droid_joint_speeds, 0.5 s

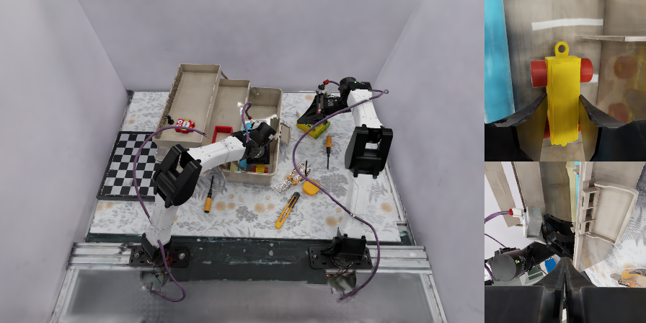R joints -6 135 124 -72 -66 8, 455 -191 172, 14 90 -42, -6 -41 -91, 0. L joints -46 121 92 -31 -13 -39, 356 -45 46, 50 -20 -84, -11 -98 17, 35. Camera -190 -3 947, 52 3 -86, 1 -100 -2

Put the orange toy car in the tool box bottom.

[0.00, 0.00, 0.00, 0.00, 0.00, 0.00, 1.00, 0.00, -0.01, -0.01, 0.02, 0.01, -0.01, 0.47]
